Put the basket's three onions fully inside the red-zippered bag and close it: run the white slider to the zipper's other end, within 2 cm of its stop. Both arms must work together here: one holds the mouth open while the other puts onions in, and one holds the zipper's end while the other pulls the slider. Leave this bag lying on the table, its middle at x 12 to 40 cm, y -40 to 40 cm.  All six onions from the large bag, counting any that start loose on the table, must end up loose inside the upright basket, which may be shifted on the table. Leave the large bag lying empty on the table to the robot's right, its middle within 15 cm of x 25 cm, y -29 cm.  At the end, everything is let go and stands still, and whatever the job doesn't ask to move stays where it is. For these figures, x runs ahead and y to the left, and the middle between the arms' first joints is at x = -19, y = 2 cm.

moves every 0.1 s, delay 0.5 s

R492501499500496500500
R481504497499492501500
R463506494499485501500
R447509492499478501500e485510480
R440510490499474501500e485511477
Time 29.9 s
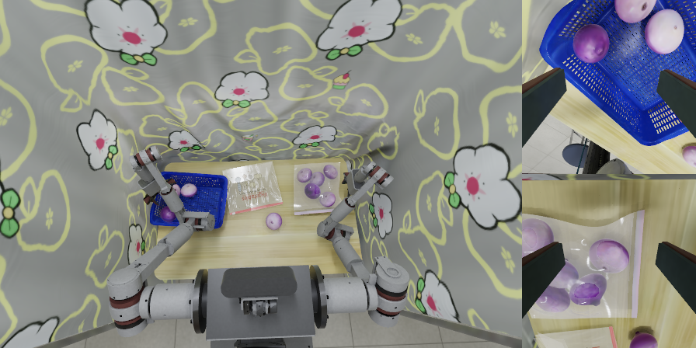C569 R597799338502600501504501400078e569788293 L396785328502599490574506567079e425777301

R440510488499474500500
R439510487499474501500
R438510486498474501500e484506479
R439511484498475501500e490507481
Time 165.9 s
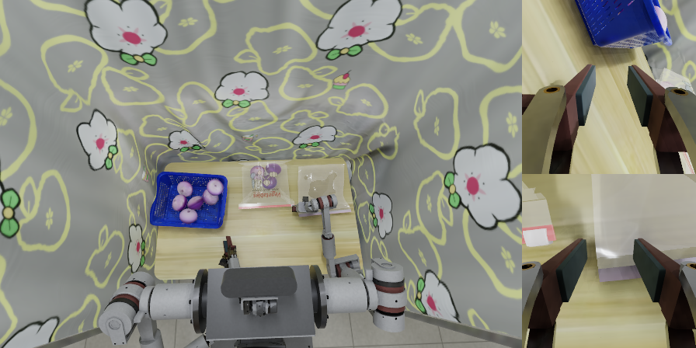C569 R551827324499599515600502495044e579807257 L459823289476538589543421545031e410785164

R499488497e503495514
R500496501
hold
hold
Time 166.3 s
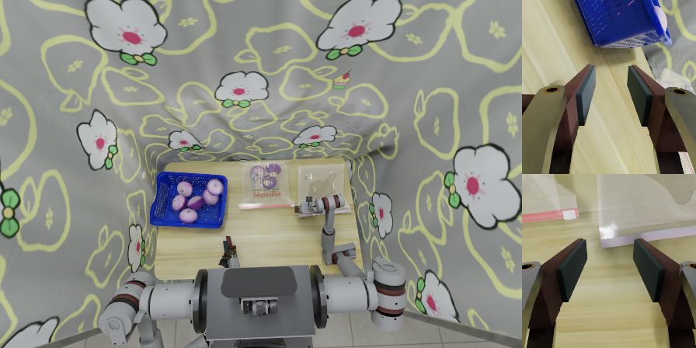C569 R551808319499599516600502495044e575803268 L459823289476538589543421545031e410785164

hold
hold
hold
hold
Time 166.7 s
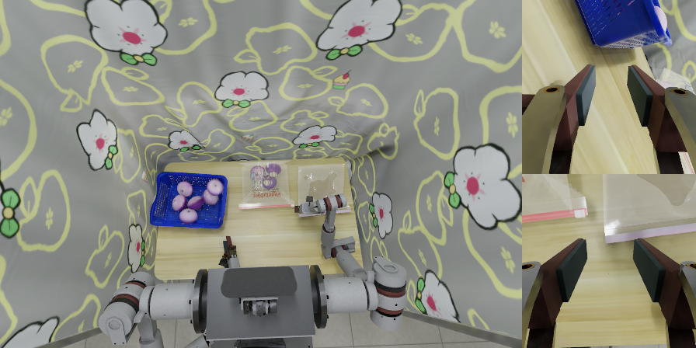C569 R550803318498599516600502495044e574801274 L459823289476538589543421545031e410785164

hold
hold
hold
hold
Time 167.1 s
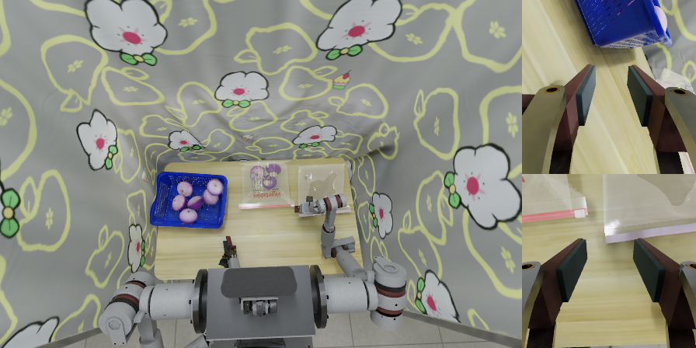C569 R550803318498599516600502495044e574801274 L459823289476538589543421545031e410785164

hold
hold
hold
hold
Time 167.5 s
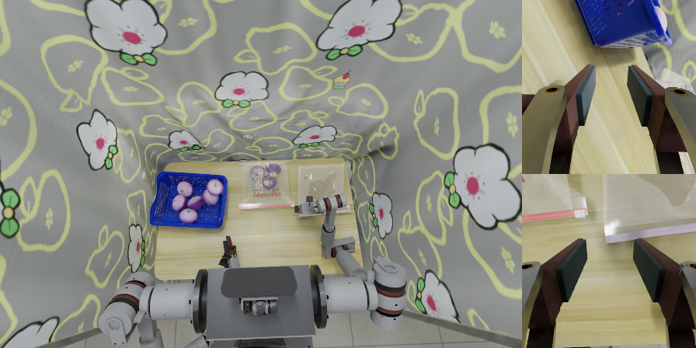C569 R550803318498599516600502495044e574801274 L459823289476538589543421545031e410785164

done
